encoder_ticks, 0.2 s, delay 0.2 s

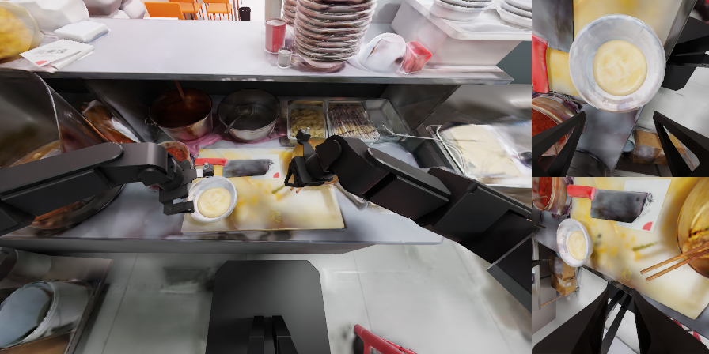R joints -38 32 63 -120 -69 -55 71, 444 -55 186, 8 44 -89, 29 -87 -40, 34. L joints 43 -58 -72 108 55 -24 -71, 426 245 137, 1 -9 -100, -96 -28 1, 99. Torso joints 20. Base. Camera 219 25 596, 51 -1 -86, 0 -100 1
1620,2408,2761,678,1266,1425,2853,34,2542,1392,1233,3277,2677,1780,1241,99,20,0,0,2048

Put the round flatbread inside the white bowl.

1620,2408,2761,678,1266,1425,2853,35,2554,1288,1252,3313,2709,1726,1257,100,20,0,0,2048
